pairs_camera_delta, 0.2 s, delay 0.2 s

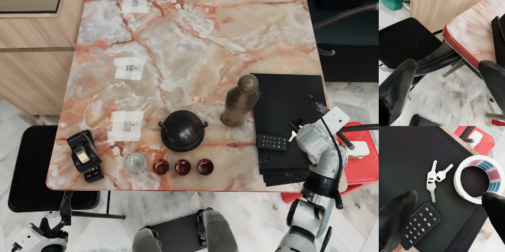R 330 29 677, 39 1 92, 64 71 -28, 74. L -375 238 693, -36 -55 75, 75 -65 -12, 75. Camera 1080, 0 -36 -93

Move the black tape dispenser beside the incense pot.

R: position x=+2 y=+0 z=-1 rotation rx=-0.1 ry=+0.9 rz=+0.0 grip=+1 | L: position x=+2 y=-107 z=-55 rotation rx=+0.2 ry=-1.7 rz=+0.7
